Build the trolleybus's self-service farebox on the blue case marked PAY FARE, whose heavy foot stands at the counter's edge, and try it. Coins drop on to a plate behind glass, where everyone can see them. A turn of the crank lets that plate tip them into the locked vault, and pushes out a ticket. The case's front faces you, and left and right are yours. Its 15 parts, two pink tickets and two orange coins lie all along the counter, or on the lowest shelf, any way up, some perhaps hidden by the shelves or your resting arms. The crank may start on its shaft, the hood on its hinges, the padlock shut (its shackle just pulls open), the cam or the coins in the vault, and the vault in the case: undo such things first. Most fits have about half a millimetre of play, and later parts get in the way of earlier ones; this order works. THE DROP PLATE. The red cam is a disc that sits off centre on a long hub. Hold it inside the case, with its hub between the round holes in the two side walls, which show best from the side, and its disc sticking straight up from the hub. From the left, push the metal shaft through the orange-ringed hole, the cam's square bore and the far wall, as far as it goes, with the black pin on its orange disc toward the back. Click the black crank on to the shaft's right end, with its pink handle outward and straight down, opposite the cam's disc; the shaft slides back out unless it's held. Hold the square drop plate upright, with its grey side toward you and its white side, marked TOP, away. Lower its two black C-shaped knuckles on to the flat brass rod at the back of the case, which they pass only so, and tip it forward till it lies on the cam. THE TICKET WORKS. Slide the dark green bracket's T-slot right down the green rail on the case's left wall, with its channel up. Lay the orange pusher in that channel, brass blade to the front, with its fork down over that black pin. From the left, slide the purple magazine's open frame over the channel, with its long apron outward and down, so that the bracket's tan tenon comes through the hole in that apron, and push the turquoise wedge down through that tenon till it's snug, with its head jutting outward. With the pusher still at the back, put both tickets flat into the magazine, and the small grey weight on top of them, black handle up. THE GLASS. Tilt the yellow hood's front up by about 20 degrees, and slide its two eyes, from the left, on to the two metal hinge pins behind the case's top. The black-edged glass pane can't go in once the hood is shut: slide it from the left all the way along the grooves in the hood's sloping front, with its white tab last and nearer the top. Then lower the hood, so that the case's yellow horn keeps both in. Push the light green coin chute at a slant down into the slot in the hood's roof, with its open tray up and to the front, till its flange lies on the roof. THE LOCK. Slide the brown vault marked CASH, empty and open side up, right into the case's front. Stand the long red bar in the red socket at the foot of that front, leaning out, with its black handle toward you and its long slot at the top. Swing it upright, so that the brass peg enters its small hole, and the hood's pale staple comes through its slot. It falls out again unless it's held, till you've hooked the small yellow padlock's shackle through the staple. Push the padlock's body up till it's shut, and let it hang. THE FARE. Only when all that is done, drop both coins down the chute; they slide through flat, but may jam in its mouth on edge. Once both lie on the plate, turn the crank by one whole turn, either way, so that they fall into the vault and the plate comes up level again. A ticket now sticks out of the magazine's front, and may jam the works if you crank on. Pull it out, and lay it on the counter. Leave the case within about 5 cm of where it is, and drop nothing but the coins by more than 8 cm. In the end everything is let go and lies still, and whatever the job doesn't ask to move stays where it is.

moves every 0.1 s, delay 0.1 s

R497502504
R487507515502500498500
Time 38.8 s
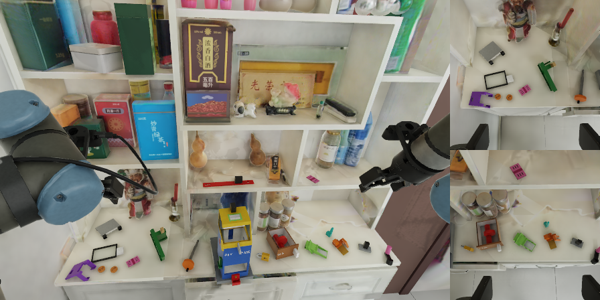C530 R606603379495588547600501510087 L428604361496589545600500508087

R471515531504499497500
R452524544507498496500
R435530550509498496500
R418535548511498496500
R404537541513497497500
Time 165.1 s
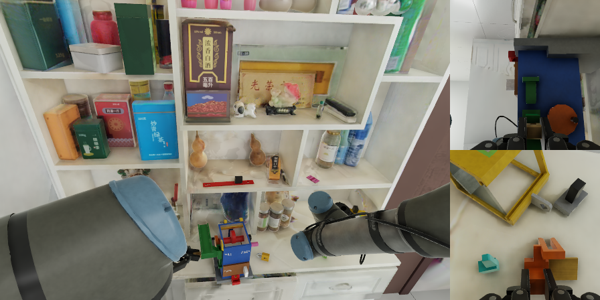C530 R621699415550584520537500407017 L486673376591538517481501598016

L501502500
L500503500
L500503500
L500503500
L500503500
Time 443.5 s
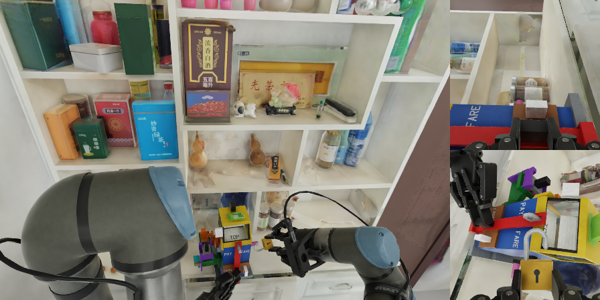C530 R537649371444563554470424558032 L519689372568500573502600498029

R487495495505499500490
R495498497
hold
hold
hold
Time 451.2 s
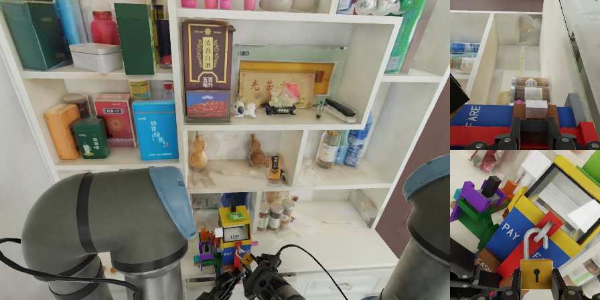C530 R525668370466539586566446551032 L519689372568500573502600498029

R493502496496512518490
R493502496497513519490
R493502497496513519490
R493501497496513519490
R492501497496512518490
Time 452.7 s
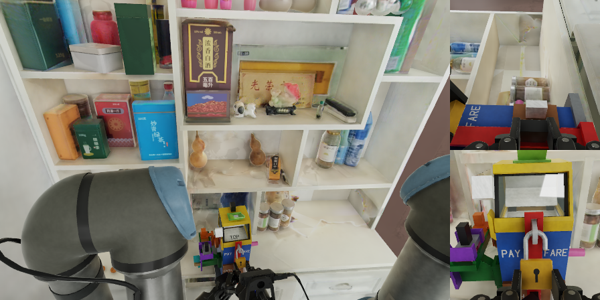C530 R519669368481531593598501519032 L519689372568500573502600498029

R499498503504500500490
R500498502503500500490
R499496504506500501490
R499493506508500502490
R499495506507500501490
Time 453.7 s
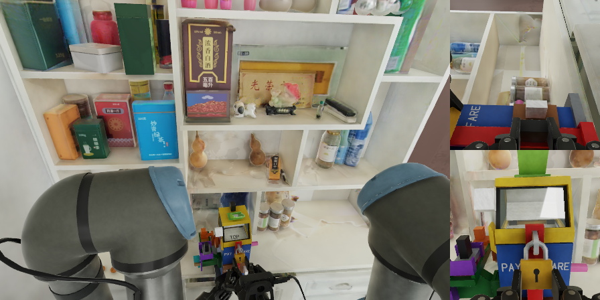C530 R518667370481521596598501520032 L519689372568500573502600498029

R500500499
R500501499
R501502499499501499490
R501502499
R501502499
hold
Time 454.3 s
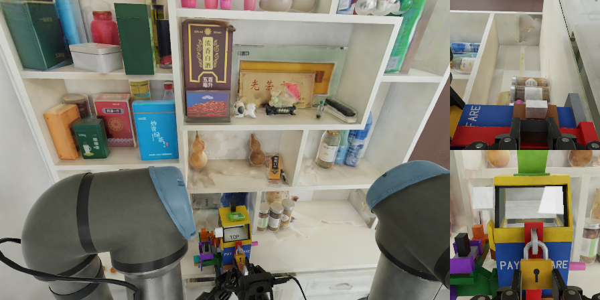C530 R518668370482521596598500519032 L519689372568500573502600498029

hold
hold
hold
R500501499500500499514
R500501500500500500512
R500500500500500500512
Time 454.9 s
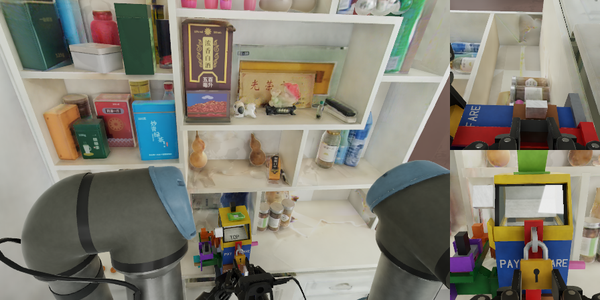C530 R519668370482521596598500519034 L519689372568500573502600498029

R500500500500500500507
hold
hold
hold
hold
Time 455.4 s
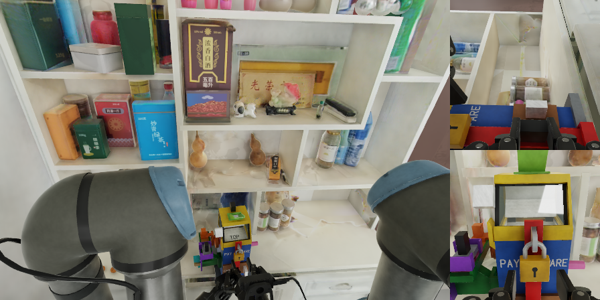C530 R519668370482521596598500519043 L519689372568500573502600498029

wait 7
R502501500497501502500
R507504500491502505500
R514508499483504510500
R520512496476505514500
R524514490471505518500
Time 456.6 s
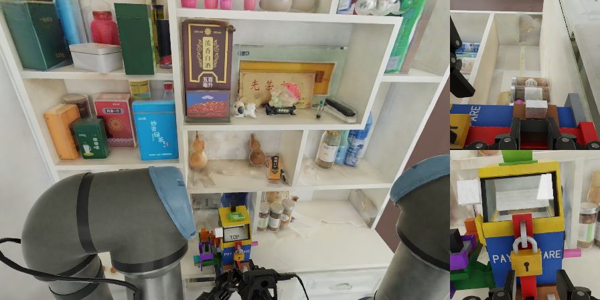C530 R522670370483533593598509515043 L519689372568500573502600498029

R524513484470505519500
R521511480473504517500
R516508481478504514500
R511505486485502509500
R505502493493501504500
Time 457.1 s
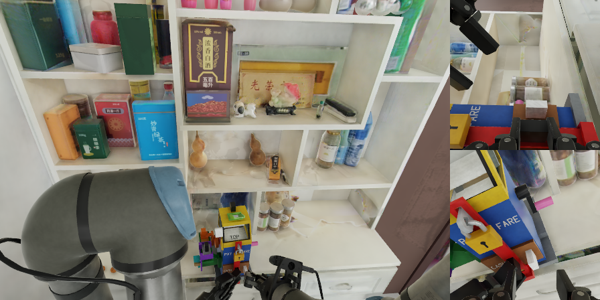C530 R531675363476564573593536499043 L519689372568500573502600498029

R502500498
hold
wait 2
R501501501499501501500
R504505503495504502500
R508511505490508504500
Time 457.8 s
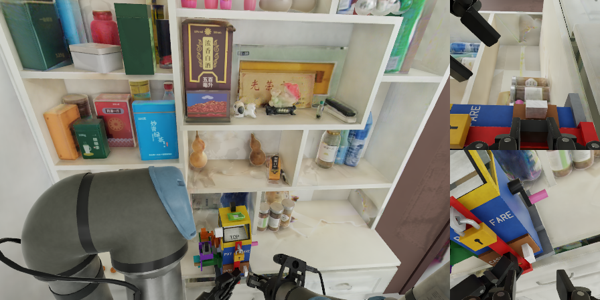C530 R532676362475566571592538496043 L519689372568500573502600498029

R512515508484511506500
R513517510480513509500
R513517512478515512500
R511515513477517515500
R510510516477517517500
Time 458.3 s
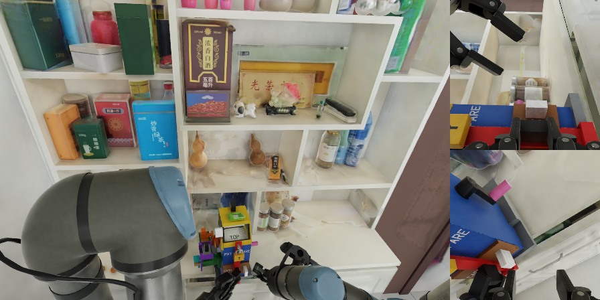C530 R537683366478581554584544467043 L519689372568500573502600498029

R509504521477517520500
R509499525480516521500
R509495527482516522500
R511491528486514521500
R512488528489512520500
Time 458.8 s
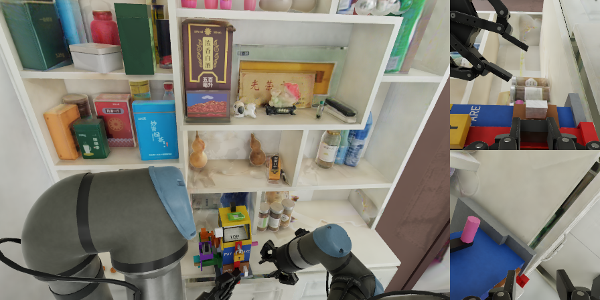C530 R541684376463587533556549433043 L519689372568500573502600498029

R513487525492509517500
R511489519494507513500
R508493512497504508500
R503497506499502504500
R500499502
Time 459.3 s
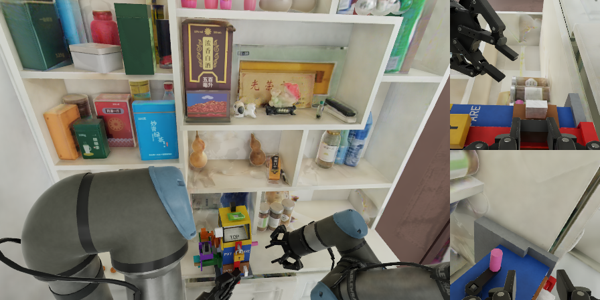C530 R546679385449581529536551422043 L519689372568500573502600498029

hold
hold
hold
R497499503499500502500
R491499510496500509500
R485499520493500517500
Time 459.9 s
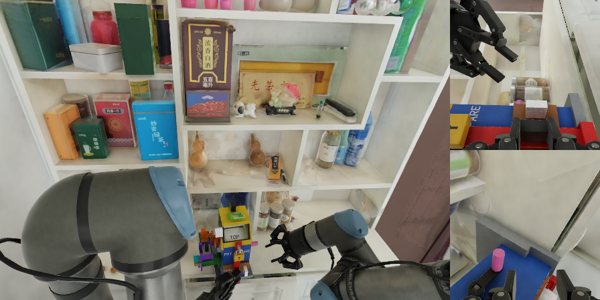C530 R545679385447580528535551421043 L519689372568500573502600498029

R485500527491500523500
R490500528492499524500
R498501524493499522500
R501501516496499515500
R502501507498500507500
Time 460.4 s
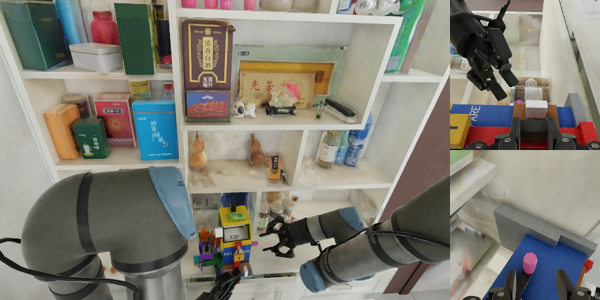C530 R540679396423561519519550415043 L519689372568500573502600498029

hold
hold
hold
hold
L500500501500500500514
L500500501500500500513
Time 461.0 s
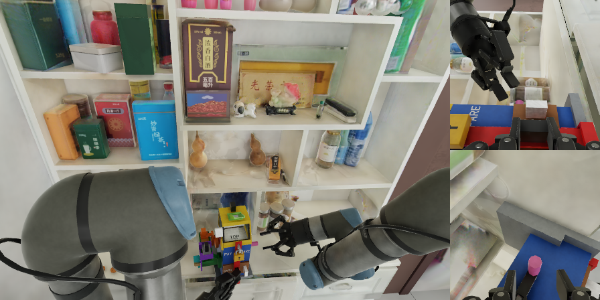C530 R540679397421558518517550415043 L519689372568500573502600498029

L500500500500500500513
L500500500500500500507
hold
hold
hold
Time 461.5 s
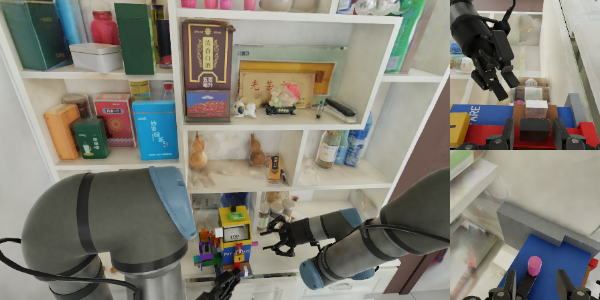C530 R541679397421558519517550415043 L519689372568500573502600498042

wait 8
L500500500500501501500
L499500499501503502500
L498499499503507503500
L496499497505510503500
L494500495506512504500
L491501491506514506500
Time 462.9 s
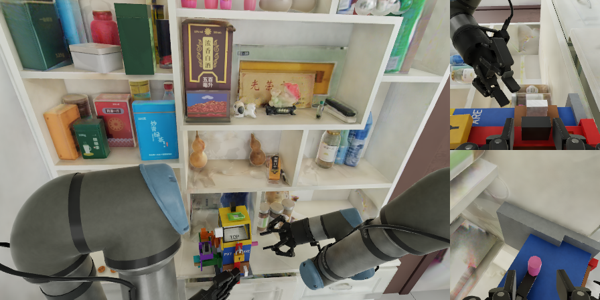C530 R541679397421558519517550415043 L519688371575500567499600502042

L487502489507515507500
L484502486507516506500
L482504483507515506500
L481505482505514505500
L481505483505511505500
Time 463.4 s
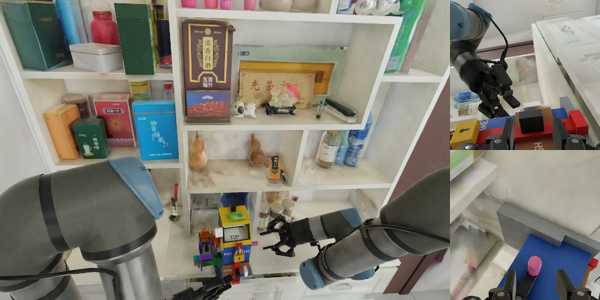C530 R541679397421558519517550415043 L512690365588502547490599514042

L485504486504509503500
L490503490503505502500
L496502495501503501500
L499501498
hold
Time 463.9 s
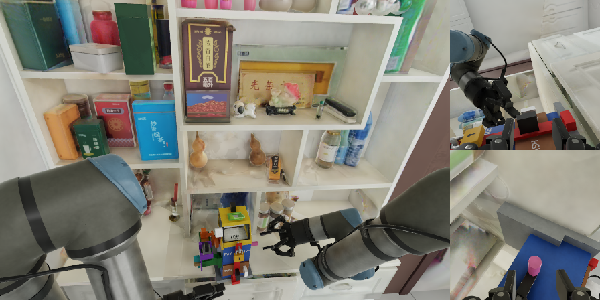C530 R541679397421558519517550415043 L507691360592504538488597520042

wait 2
L500500499501501501500
L497501499506505505500
L493502498511512510500
L486505498517518516500
L478509497521523521500
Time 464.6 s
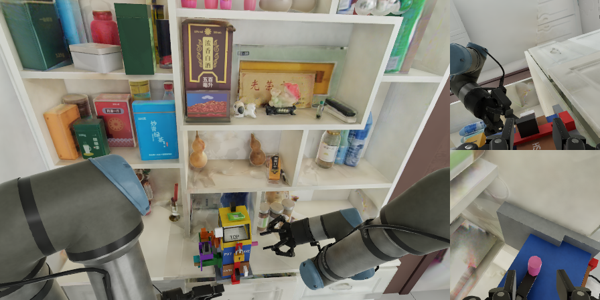C530 R541679397421558519517550415043 L506692359595509530482594529042

L468513499523526526500
L456515504524528530500
L444514510524528534500
L433511517523527536500
L425505523521524537500
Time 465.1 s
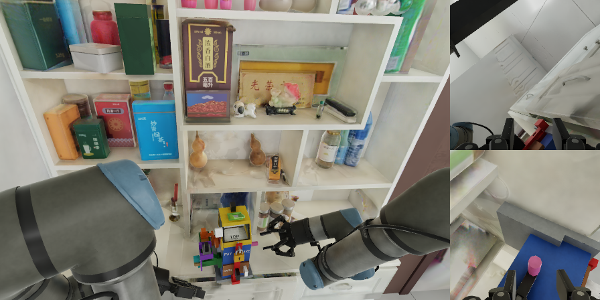C530 R541679397421558519517550415043 L487698360588547499466564569042

L422497528518521536500
L424489529515517533500
L433484527512514529500
L447483522509509523500
L466487515506506515500
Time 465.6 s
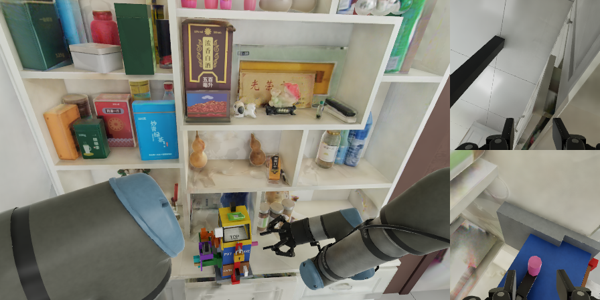C530 R541679397421558519517550415043 L454695371551586494466526590042

L485493507503502506500
L496498502
hold
hold
hold
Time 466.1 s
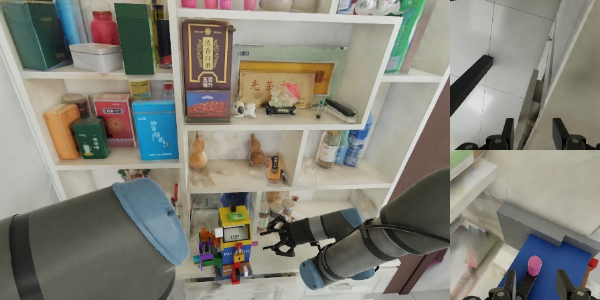C530 R541679397421558519517550415043 L448692374543590496467520592042

L497502500500501502500
L489508500500504507500
L478515501500508515500
L466520502500512522500
L457519505500513527500
L450515510500514531500
L448508514501513533500
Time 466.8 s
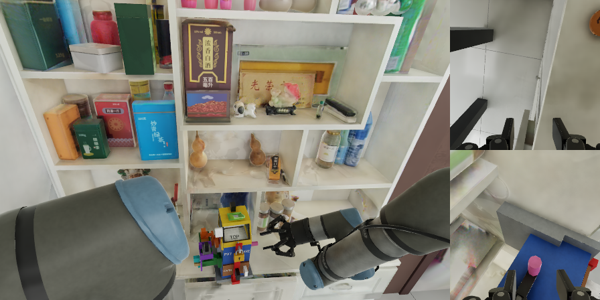C530 R541679397421558519517550415043 L434699375513599491477512597042

L449500518501512533500
L454492519502510530500
L462488518502508526500
L471487514503505521500
L483491509502503513500
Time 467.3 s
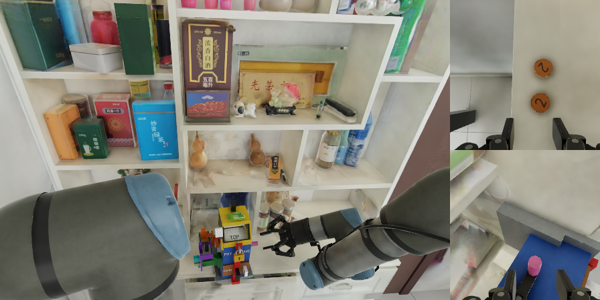C530 R541679397421558519517550415043 L413697382465594495490502599042

L493496503500501506500
hold
hold
hold
hold
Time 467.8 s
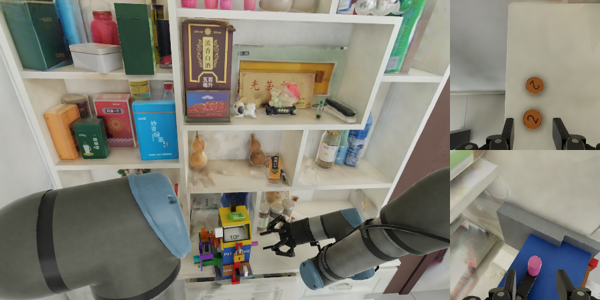C530 R541679397421558519517550415043 L410695383458590495491501600042

L499504501
L497507501
L496509500
L496509499
L497508498
L497507499
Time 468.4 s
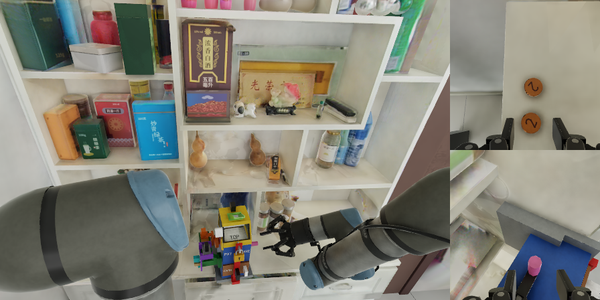C530 R541679397421558519517550415043 L409698383457590496491501600042

L498507499
L498506499
L498505499
L498504499
L499504499
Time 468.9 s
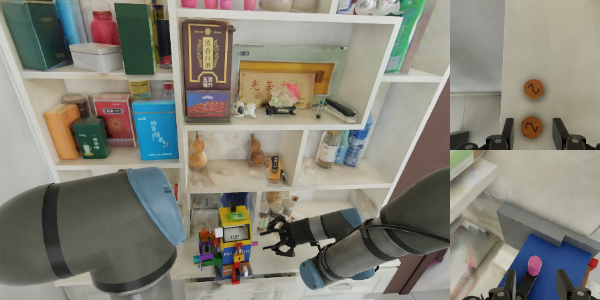C530 R541679397421558519517550415043 L408700383457590496491501600042

L499504499
L499504499
L498504499
L498504499
L499504498
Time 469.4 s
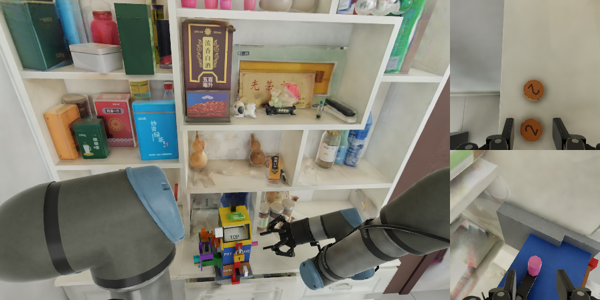C530 R541679397421558519517550415043 L407701383457590496491501600041

L499504499
L499503499
L498503499
L499502499
L499503499
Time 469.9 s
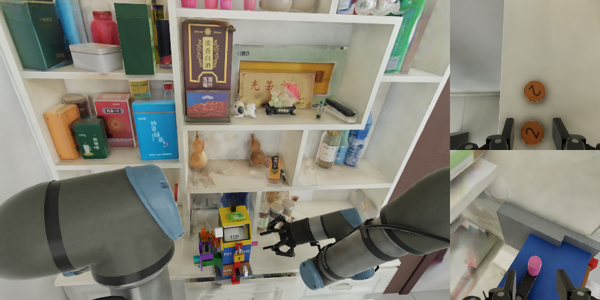C530 R541679397421558519517550415043 L407703383457590496491501600041

L499503499
L499504499
L499503499
L500502499
hold
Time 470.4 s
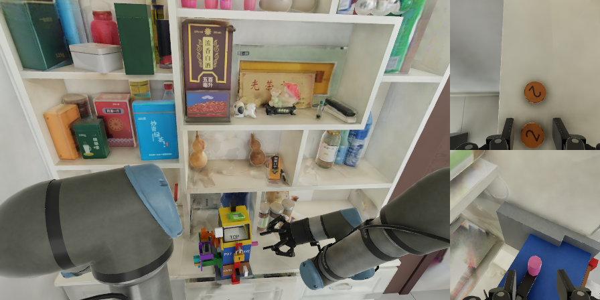C530 R541679397421558519517550415043 L406704383457590496491501600041

hold
hold
L500501500500501500460
L500500500500501500460
L500500500500500500460
L500500500500500500476
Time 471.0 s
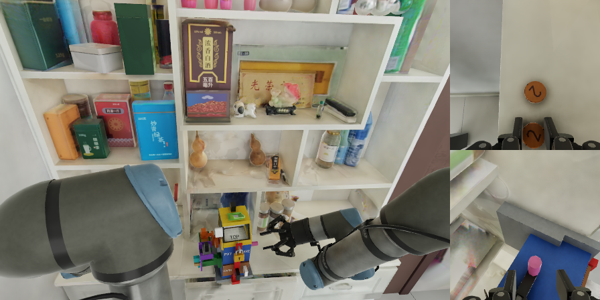C530 R541679397421558519517550415043 L406704383457590496492501600023

L500500500500500500477
L500500500500500500477
L500500500500500500477
hold
hold
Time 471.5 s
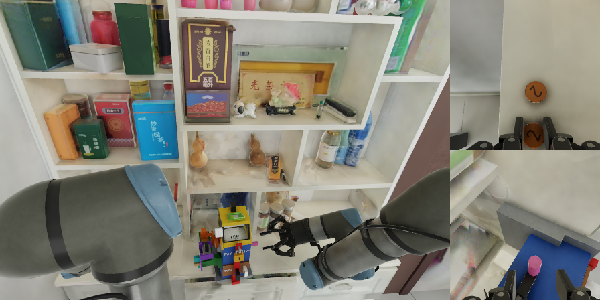C530 R541679397421558519517550415043 L406704383458590496491501600023

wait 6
L503491504501502500490
L513468512502507499490
L529433522503513499490
L547400524504519499490
L561379516505523500490
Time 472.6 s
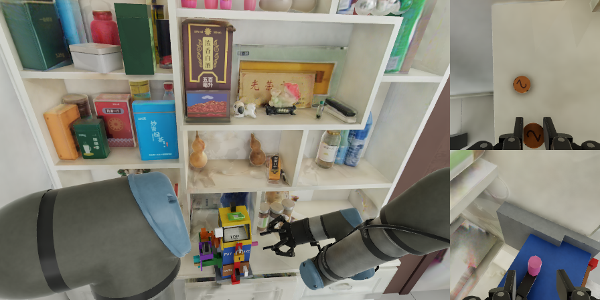C530 R541679397421558519517550415043 L412689388458591502502499600023

L570369500506526500490
L571371483506526500490
L565384468506524500490
L553409464505519500490
L534442471503512500490
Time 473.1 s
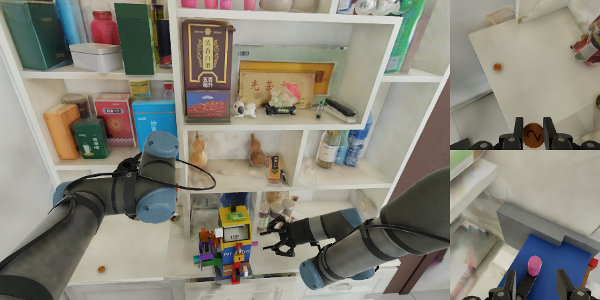C530 R541679397421558519517550415043 L442635384464590525539491592023

L515474486501505500490
L504493496
L500499501
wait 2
L508500504498504499490
L531501513492514497490
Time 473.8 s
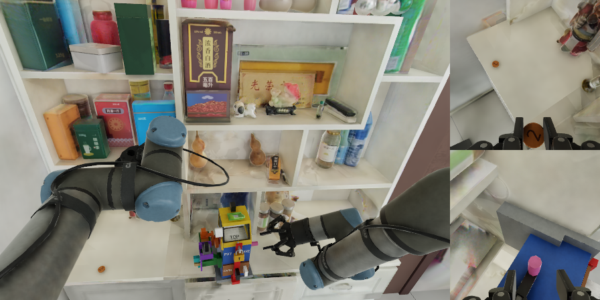C530 R541679397421558519517550415043 L448625379466589529546489588023

L564504522484527493490
L594506525477538491490
L613509520474544489490
L619510509473545489490
L614511499475542489490
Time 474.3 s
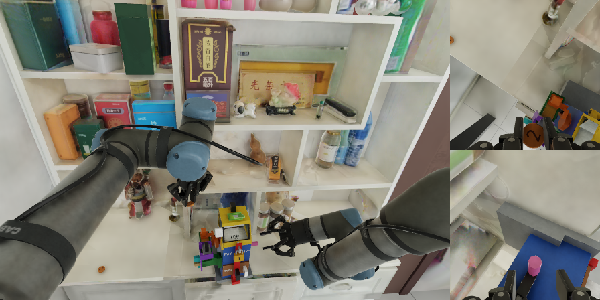C530 R541679397421558519517550415043 L483627388488599512582503557023

L595509491480534491490
L563507491487522493490
L528503494494510497490
L507501499498503499490
hold
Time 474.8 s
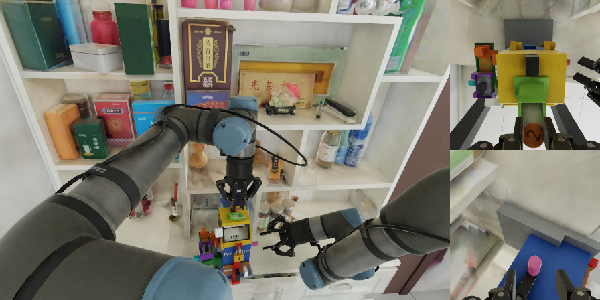C530 R541679397421558519517550415043 L515630386501600491598501519023

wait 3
L500502500
L500503500
L500504500
L500504499
L500504499500501500490
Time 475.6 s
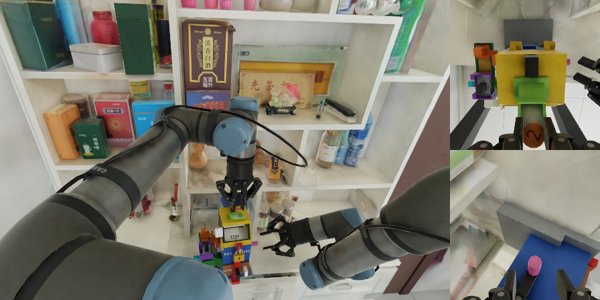C530 R541679397421558519517550415043 L515631386501600491598501519023

L500504499
L500503500
L500503500
L500503499
L500503499500501499490
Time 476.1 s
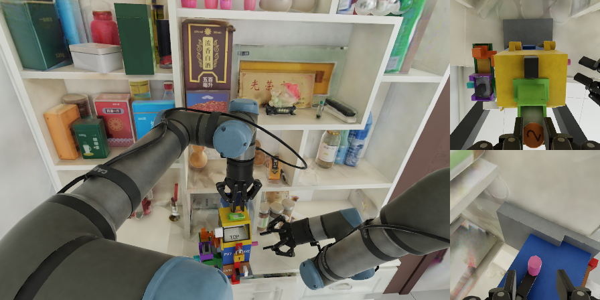C530 R541679397421558519517550415043 L515632386501600491598501518023

L500503499
L500502500
L500503500
L500502500
L500503499500501500490
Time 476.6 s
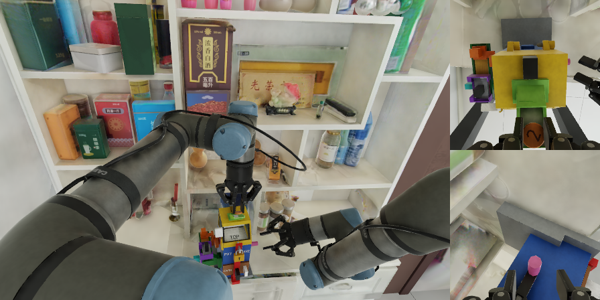C530 R541679397421558519517550415043 L515634386501600491599500517023

L500502499
L500502499
hold
hold
hold
L500500500501500500519
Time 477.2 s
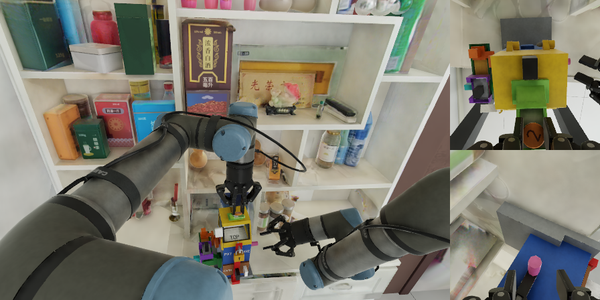C530 R541679397421558519517550415043 L515634386501600491599500516023

L500500500501500500519
L499500500500500500519
L499500500500500500511
L500500500
hold
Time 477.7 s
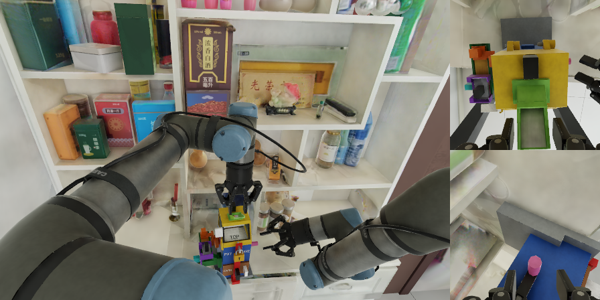C530 R541679397421558519517550415043 L515634386501600491599500516042

hold
hold
hold
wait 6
L498491505504497502500
L494473513513492504500
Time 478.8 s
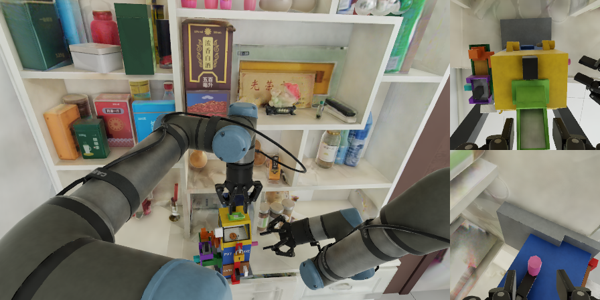C530 R541679397421558519517550415043 L515634386501600492599500517042

L492464517518490505500
L494475511512494503500
L498493503504498501500
hold
hold
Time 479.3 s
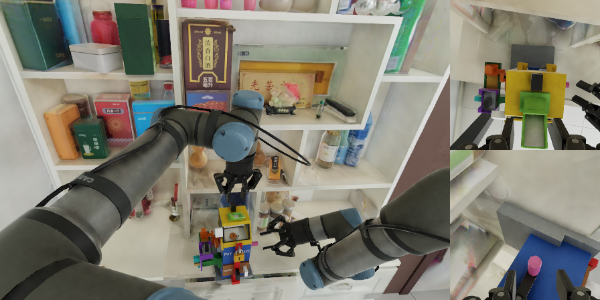C530 R541679397421558519517550415043 L513625390496600507597502526042

hold
L491505502500497501500
L466521506500487504500
L432541508501474508500
L402558503503463511500
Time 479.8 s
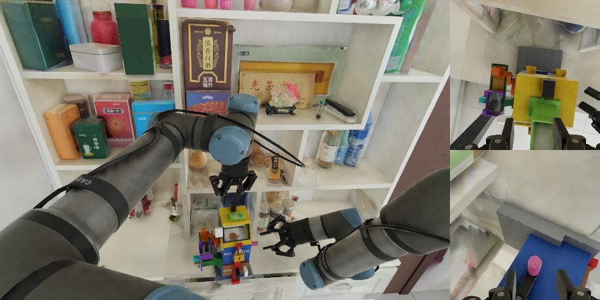C530 R541679397421558519517550415043 L506630391493600507594504535042

L387566492504457513500
L384567479504455514500
L396561469504458514500
L417548466504465512500
L447531474503477508500
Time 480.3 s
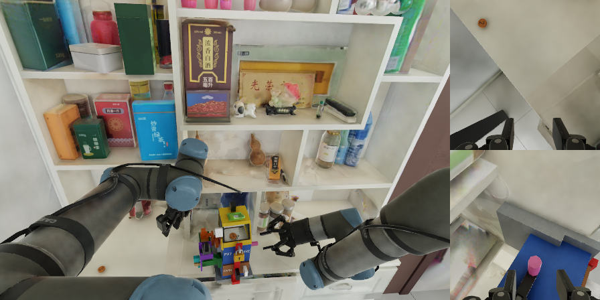C530 R541679397421558519517550415043 L458658383470595500551516584042

L476513488501490504500
L494503497
hold
hold
hold
